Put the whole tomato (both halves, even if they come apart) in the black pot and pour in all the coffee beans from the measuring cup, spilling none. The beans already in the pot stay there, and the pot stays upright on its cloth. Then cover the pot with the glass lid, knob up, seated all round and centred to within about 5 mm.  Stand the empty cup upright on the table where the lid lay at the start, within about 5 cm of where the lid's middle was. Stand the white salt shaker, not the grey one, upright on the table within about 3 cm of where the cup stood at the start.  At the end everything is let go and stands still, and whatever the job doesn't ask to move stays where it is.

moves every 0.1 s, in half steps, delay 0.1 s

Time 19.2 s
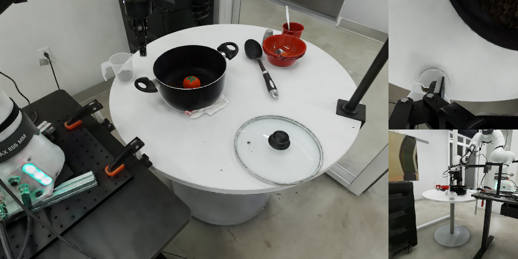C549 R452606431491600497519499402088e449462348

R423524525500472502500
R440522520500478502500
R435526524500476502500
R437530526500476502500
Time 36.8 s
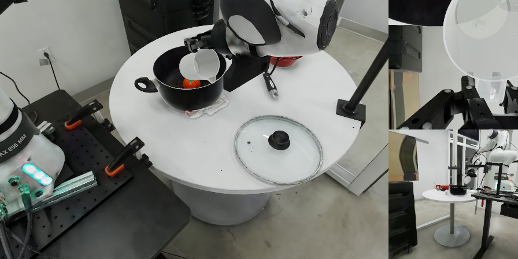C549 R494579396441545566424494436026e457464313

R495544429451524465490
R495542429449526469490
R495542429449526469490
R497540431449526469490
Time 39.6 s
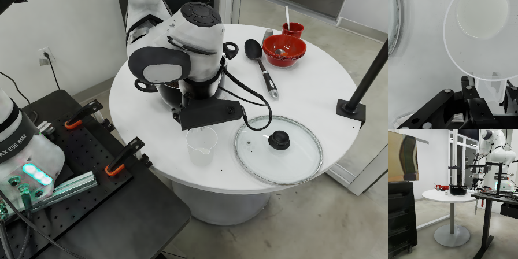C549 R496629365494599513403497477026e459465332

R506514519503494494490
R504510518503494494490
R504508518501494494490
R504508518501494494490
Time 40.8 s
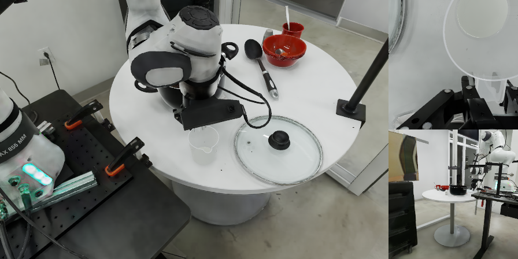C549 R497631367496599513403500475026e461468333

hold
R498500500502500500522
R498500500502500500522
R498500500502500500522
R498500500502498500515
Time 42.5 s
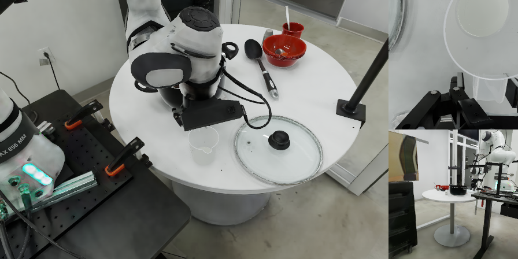C549 R497631368496599514403500474048e461467332

R523418490496494500540
R534406481494490501540
R555418475492484501538
R573434475490480501529
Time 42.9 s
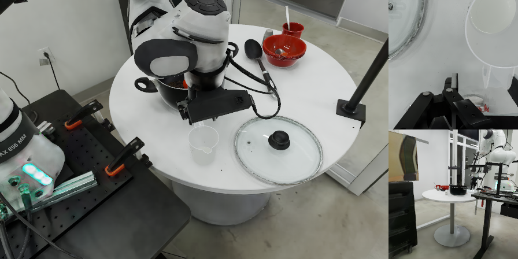C549 R501625368498599515404502473059e457464331

R571456475490480501519
R577476473490480501510
R581490476490478501500
R586498478490476501500
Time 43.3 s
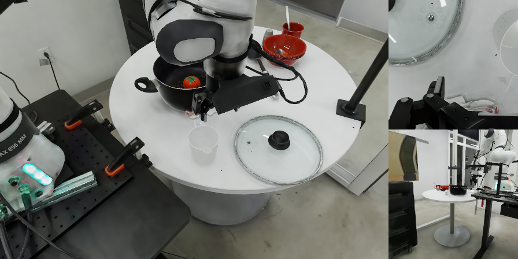C549 R514617364499599511407503462088e454461329

R592508483490476503500
R594516485490476503500
R596520485490476503500
R596526487490476503500
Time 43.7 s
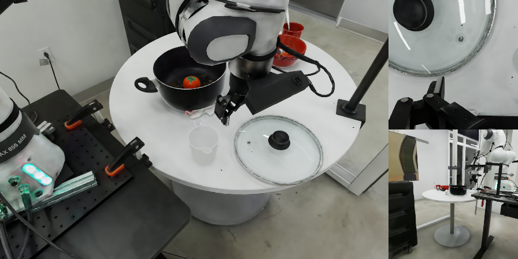C549 R527616360500600507413504451088e458464328

R592528487490476503500
R583528490492478503500
R565522494492484503500
R555520495492486503500
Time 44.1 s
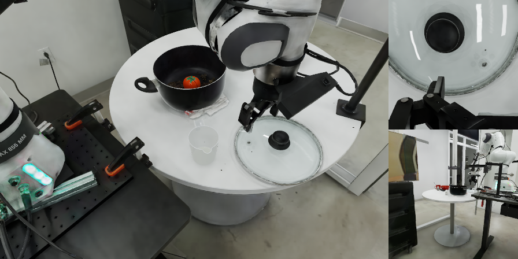C549 R540619358501600505419503442088e464470328

R545516496492488503500
R538512498494490503500
R532510497494492503500
R526508498493492505500
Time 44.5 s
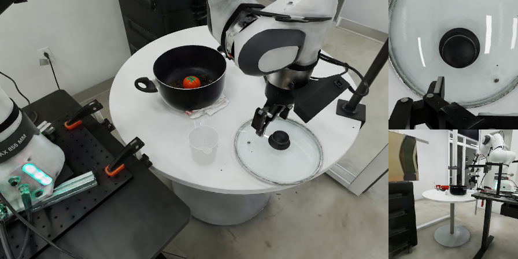C549 R546622357502600503422503437088e468475328

R522506498493494505500
R520506498493494505500
R520504498494494503500
R518504498494494503500
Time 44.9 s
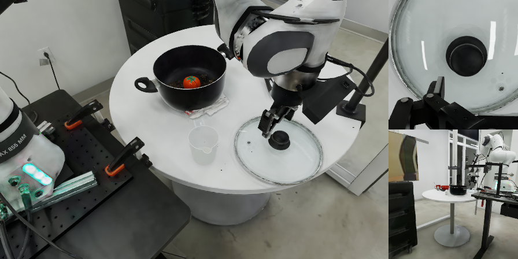C549 R550623356501600503424503435088e470477328

R512504499494496503500
R508502501493498505500
R502500500493498505500
R500498502495498506500
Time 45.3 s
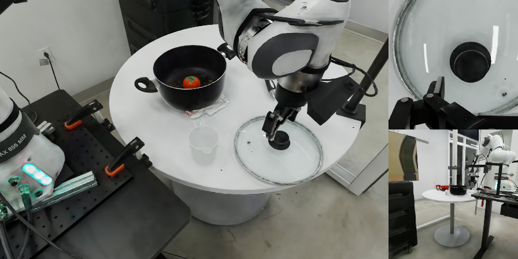C549 R552623356502600502425503434088e471478328

R500498502496498504500
R498498502496500504500
hold
hold
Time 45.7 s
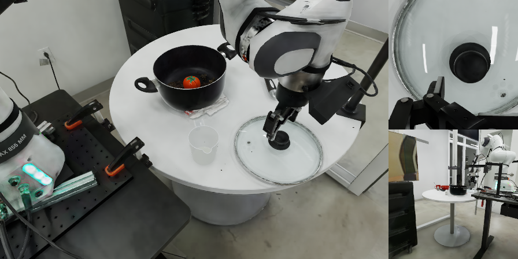C549 R552623356501600501426501433088e471478328

hold
hold
hold
hold
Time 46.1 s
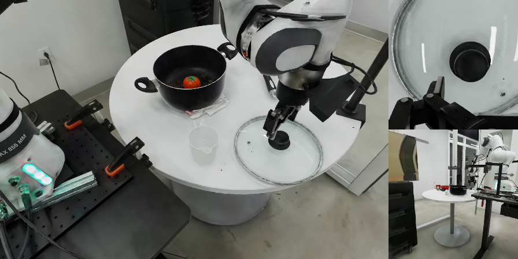C549 R552623356500600500426500433088e471478330

hold
hold
hold
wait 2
R508508503
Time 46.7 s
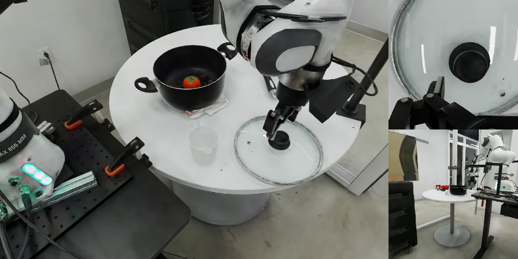C549 R552623356500600500425500434088e471478330

R514516503
R518532504
R518540504
R516544504
R516540504
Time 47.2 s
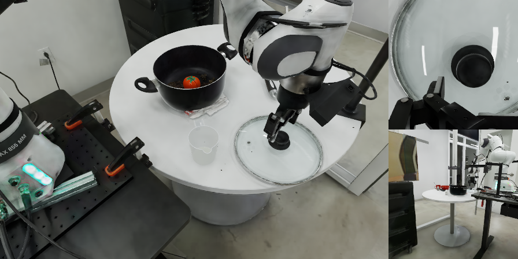C549 R553626356500600500425500434088e473481330

R518534502
R518524502
R516520502
R514518501
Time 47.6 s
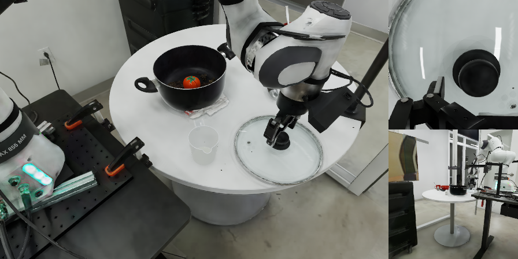C549 R553631356498600500425499434088e475485330

R512520501
R510520499
R512516499
R512512499
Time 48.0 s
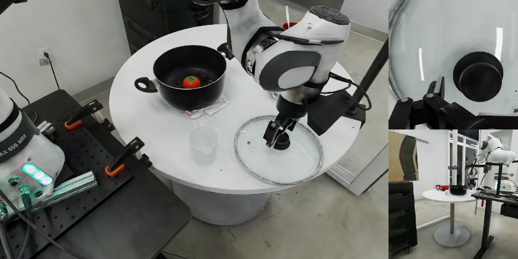C549 R554633356498600500425498434088e476487331

R512506501
R512504501499498494500
R512502501499498494460
R512502501501498494460
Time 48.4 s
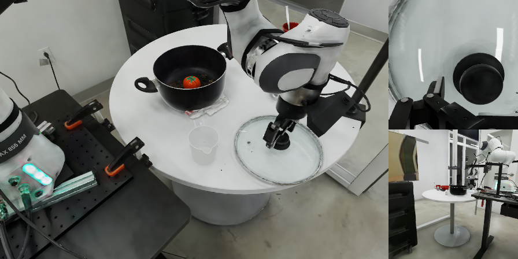C549 R554634356498600500425498434087e477488331

R510502499500498496460
R506502499500498498460
R502502496500498498460
R502502498500498498460
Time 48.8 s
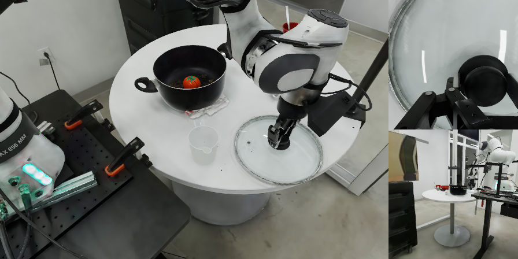C549 R555635357499600500425500434051e477488331

R500500498500498500460
R500500498500498500460
R500500498500500500460
hold
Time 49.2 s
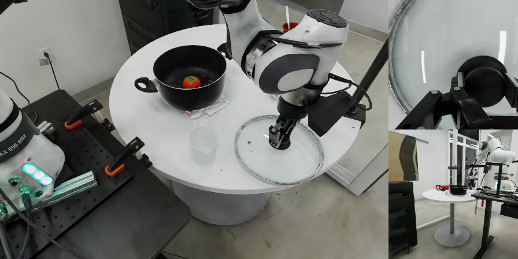C549 R555635356500600500425500434047e477487331

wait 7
R500492500
R500482500
R493456505
R487430513
R471394527
R454360542
R450372537
R429364547495500506490
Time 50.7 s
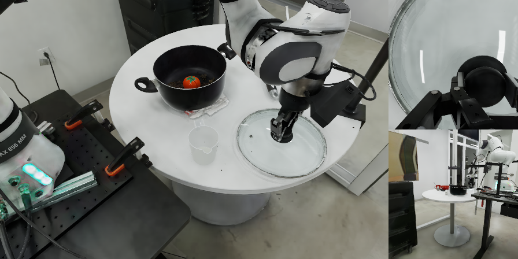C549 R555627359502600501426502433047e474483331

R412360556495502508490
R421388545495502508490
R410384556495502508490
R400382561495502506490
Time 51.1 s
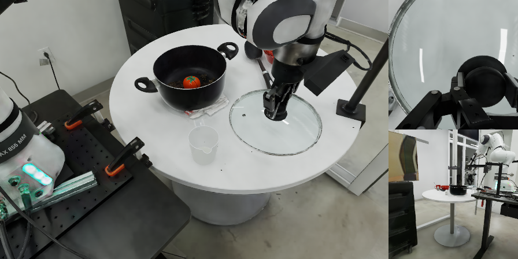C549 R549614367501600500426501433047e466473333

R395394566495502506490
R393402568497502506490
R395412566497504506490
R418430542497504506490
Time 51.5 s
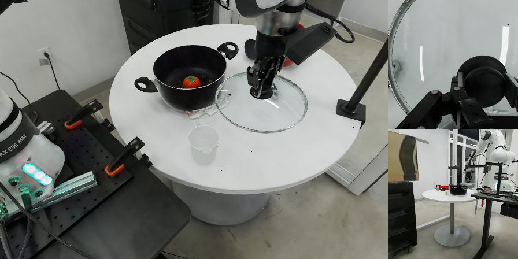C549 R539604377500600499427500432047e458466336

R418442540497504506490
R417448544497504506490
R408452556497504506490
R421452547497504506490
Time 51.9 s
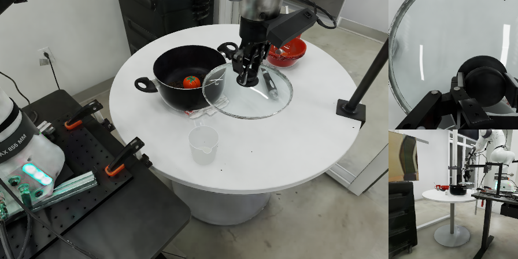C549 R531601384500600498426499432047e453462338

R419452551498504504490
R417454550496504504490
R410454558496504504490
R421456545496502504490
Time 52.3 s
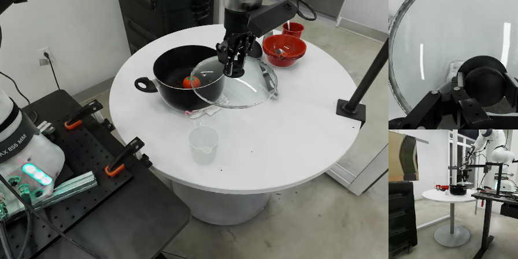C549 R522600393499600498426498433047e450460340

R419458547
R419458547496502504490
R415460552496504504490
R426460539496504504490
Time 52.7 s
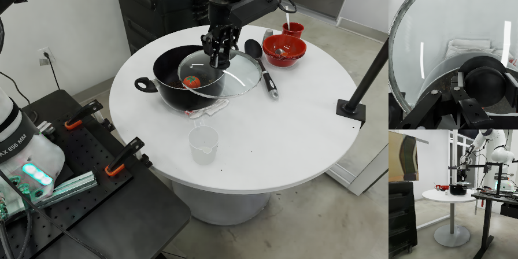C549 R513599402498600498426497432047e447459343

R424462543496502504490
R424462543494502501490
R424462543494502501490
R430462536494502501490
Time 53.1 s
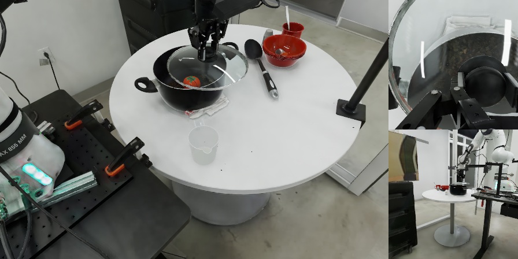C549 R505599411497600498426496433047e445459345

R439462528494502501490
R450462519494502501490
R456462514494502499490
R461464510494502499490
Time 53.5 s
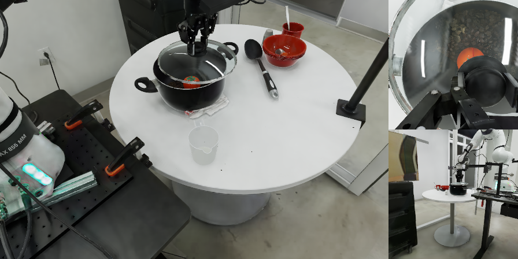C549 R498599417496600498426496433047e444459347

R463464507494502499490
R467464505494502499490
R468464503494502499490
R470464503494502499490
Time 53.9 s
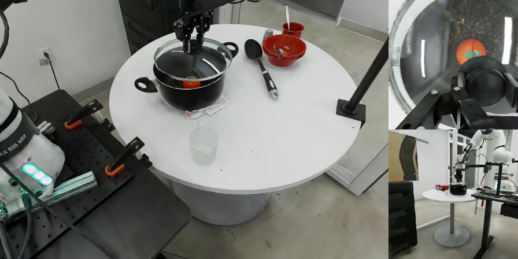C549 R495599420496600498426495433047e443459348

R470464503494500499490
R472466499494500499490
R476466496494500499490
R481466492494502499490
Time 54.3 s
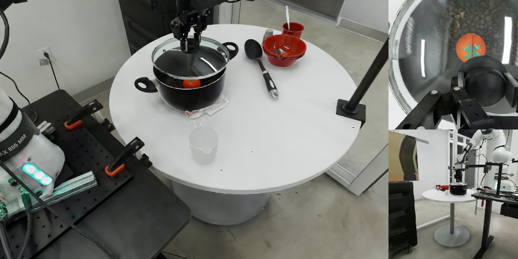C549 R493598422496600498426495433047e442459349

R483466490494502499490
R483466490494502499490
R485468493
R488474495
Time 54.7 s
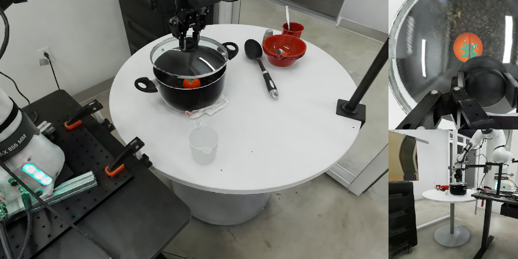C549 R492597421495600496425494434047e441458348

R492484495
R496496496
R498504498
R500508500
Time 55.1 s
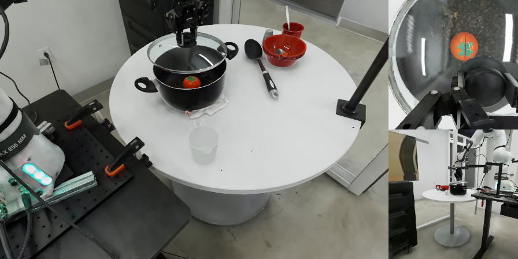C549 R490593421497600495425494434047e438456347

R502506502
R504504504
R506504505
R506504505
R508522505
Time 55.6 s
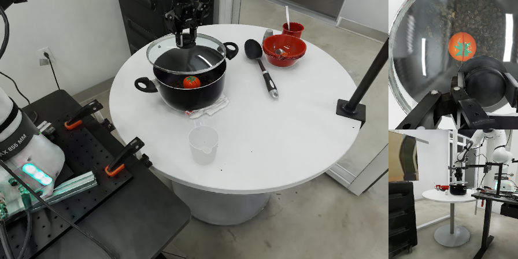C549 R490594420496600495425494434047e438456347

R510536503
R512542505
R511546507
R511544509
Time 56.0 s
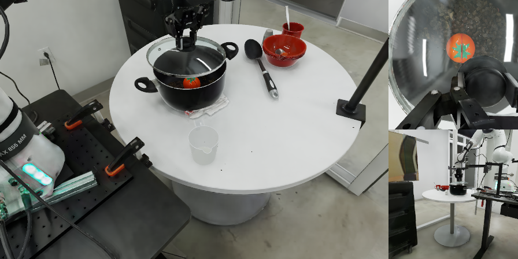C549 R490596419495600494425493434047e439457348

R513534511
R513528511
R513524513
R513522513
